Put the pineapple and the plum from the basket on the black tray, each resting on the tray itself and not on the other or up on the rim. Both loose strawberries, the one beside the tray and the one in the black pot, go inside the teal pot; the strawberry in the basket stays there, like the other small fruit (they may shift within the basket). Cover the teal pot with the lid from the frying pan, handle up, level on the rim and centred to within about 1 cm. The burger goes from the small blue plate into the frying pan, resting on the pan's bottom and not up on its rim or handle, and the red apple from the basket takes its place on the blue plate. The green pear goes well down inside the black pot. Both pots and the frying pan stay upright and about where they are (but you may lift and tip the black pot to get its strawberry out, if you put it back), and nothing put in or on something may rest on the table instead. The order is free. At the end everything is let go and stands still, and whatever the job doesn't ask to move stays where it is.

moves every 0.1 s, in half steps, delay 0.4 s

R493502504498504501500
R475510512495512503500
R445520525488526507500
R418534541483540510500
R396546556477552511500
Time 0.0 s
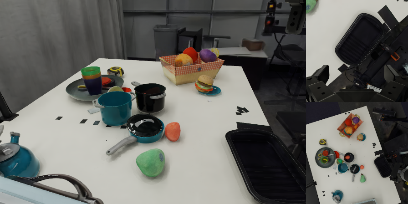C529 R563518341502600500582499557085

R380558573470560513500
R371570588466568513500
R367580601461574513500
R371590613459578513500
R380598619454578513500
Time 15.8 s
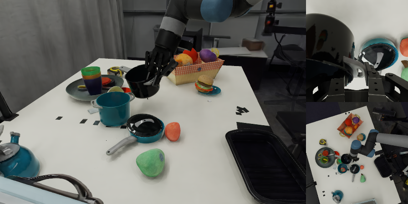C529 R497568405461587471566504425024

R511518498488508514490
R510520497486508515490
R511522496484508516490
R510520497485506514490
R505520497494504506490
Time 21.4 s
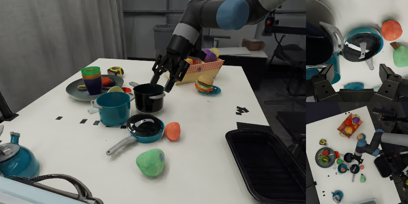C529 R502570394457582463551488415070

R529526451529528462500
R525516460528526469500
R522510471526522478500
R517504478523516484500
R512502486516510491500
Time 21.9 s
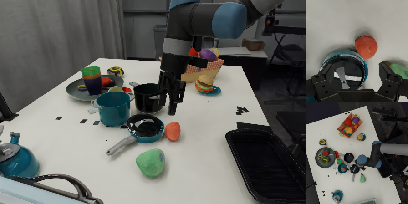C529 R508580379487597482528486405070

R507500491507506496500
R504500495
hold
hold
hold
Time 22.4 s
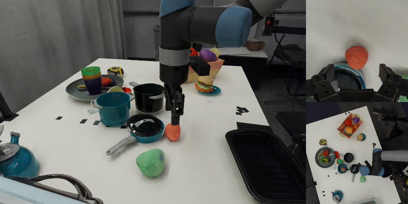C529 R511582373500600500513500401070

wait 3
R500512500
R501524502
R501534502
R501536502
R500528500
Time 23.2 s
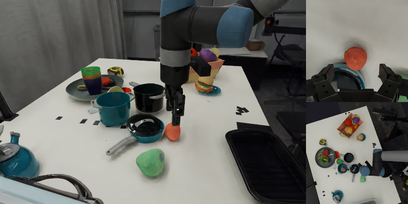C529 R512582373500600500513500401070

R503528501
R503532501
R503538501
R503540501
R503528501
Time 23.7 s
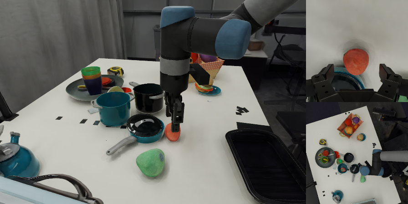C529 R511588373500600500513500401070

R503522501
R501514502
R501514502499500498460
R503508501499500498460
R501506502499500498460
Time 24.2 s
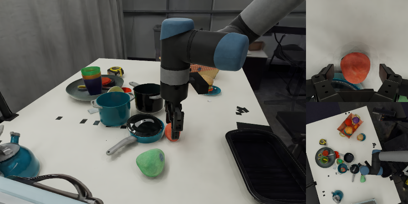C529 R512594373500600500513500401070

R501504502500500500460
R501504502500500500461
R501502502500500500464
R501502502500500500464
R501502502500500500464
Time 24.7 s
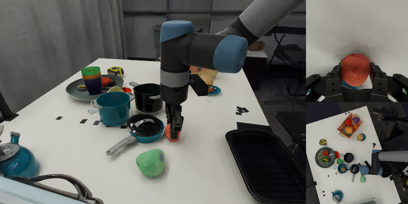C529 R512595373500600500513500401037

R499500503
R500500500
hold
hold
R500488500
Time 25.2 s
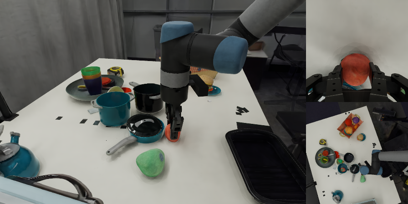C529 R512596373500600500513500401036

R500476500
R500466500
R498464501
R498462501
R497462502
R497464502
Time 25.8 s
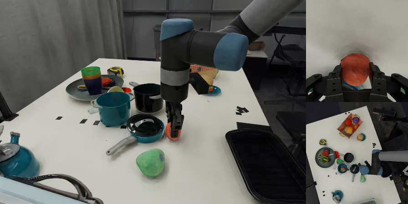C529 R512594373500600500513500401036

R497464502
R497462502
R497460502
R497460502
R498460501
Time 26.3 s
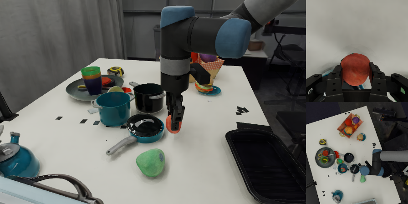C529 R512587373501600500513500401036

R498460501
R498464501
R497476502
R497486502
R497492502
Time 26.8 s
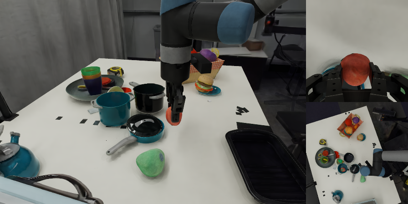C529 R512580373501600500513500401036

R498494501
R498494501
R498496501
hold
hold
hold
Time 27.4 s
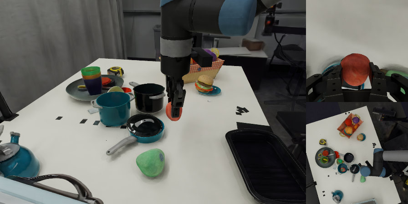C529 R512576373500600500513500401036

R494498506500496500490
R473494521502486496490
R446488543505474492490
R418486562507460489490
R402484574508450486490
R388486578509442483490
R385486577509438481490
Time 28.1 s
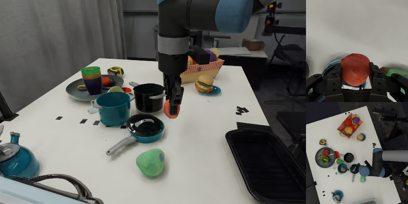C529 R509575376501600501518501402036

R386492571508436479490
R396492564506438478490
R406496553504444479490
R424500540503452482490
R442504527503462485490
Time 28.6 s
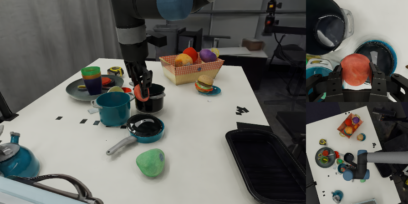C529 R486570393510599511556503417035

R467506515501476490490
R484508505499488494490
R496510498
R498508497
R500508496
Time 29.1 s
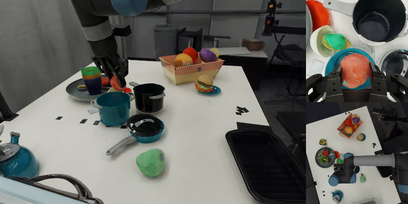C529 R468568404518596520583496444035

R500508496
R501508497
R499504498
hold
hold
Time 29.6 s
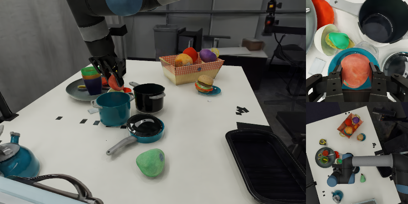C529 R467568404519596520584494447035

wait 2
R500514500
R500526500
R500534500
R500534500
R500530500
R502530499500498500490
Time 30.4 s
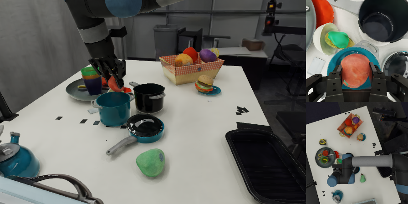C529 R467570404519596520585494447035

R502530499
R502534499
R500534500
R500530500
R500524500
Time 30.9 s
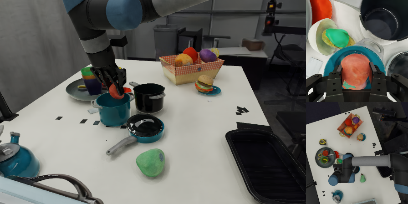C529 R466577404519596520585494447035

R500518500
R502512499500498500519
R502506499500498500519
R502502499500498500519
R500498500500500500512
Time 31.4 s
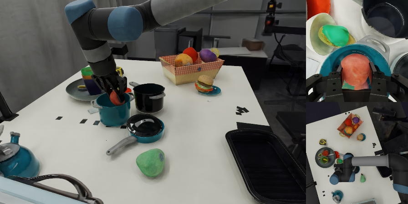C529 R466583404519596520585494448035

hold
hold
hold
hold
hold
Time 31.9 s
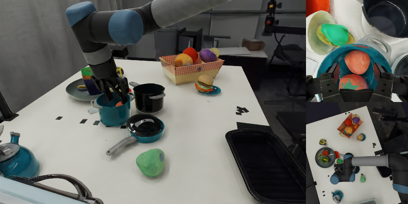C529 R467584404519596520586494448054

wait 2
R500486500
R500474500
R500464500
R498464501
R498464501
R498462501
R498464501
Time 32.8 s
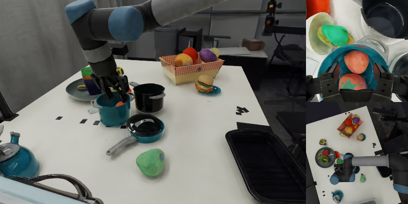C529 R467582404519596520585494448054

R498476501
R498488501
R498496501
R498496501
hold
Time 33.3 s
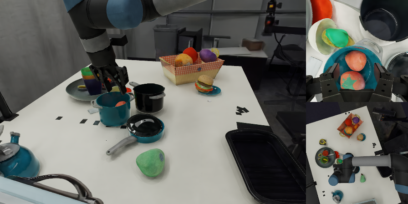C529 R467575404519596520585494448054

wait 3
R502500496501502502500
R512502488500508507500
R525504479497518515500
R541506467494528522500
R554508457494534525500
R566508447490538527500
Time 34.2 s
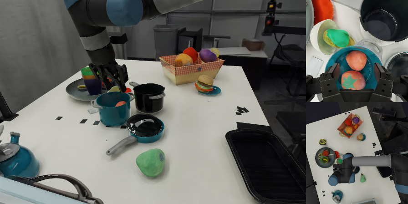C529 R467574403518596520585495448054

R571508440489540529500
R576508437488540528500
R575508435489536525500
R569508441490532522500
R558508452492524518500
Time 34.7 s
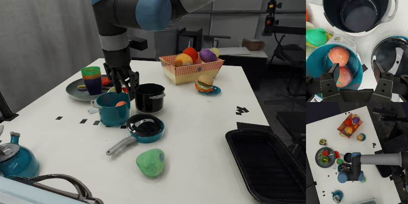C529 R477575394504599513571506430054

R538506471494516510500
R521504488496508505500
R508504498
R505504501
R503504501
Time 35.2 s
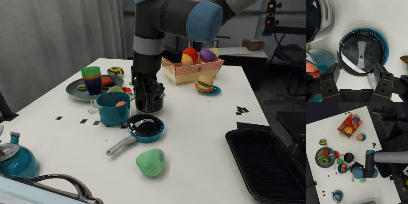C529 R491575381488599506550511414054

R503506501
R503506501
R503504501
hold
hold
hold
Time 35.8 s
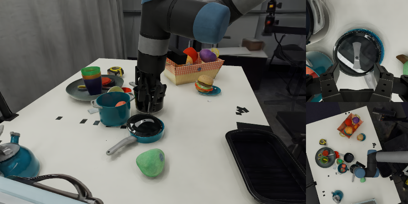C529 R492575380487599505548511413054

R500514500500500500486
R498526501500500500486
R498526501500500500487
R498524501
R498526501
R497534502
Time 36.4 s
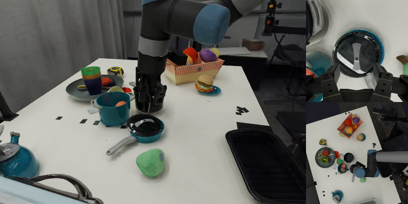C529 R493577380487599505548511413046

R495536503
R494534501
R496534500
R497526499
R497520499
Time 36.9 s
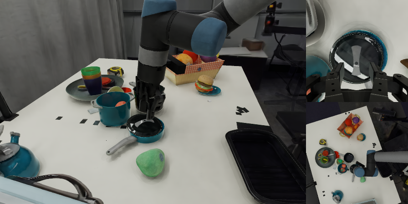C529 R492583380487599505548511413040

R497512499
R499508498500498500460
R499504498500498500460
R499502498500500500463
R497500499500500500477
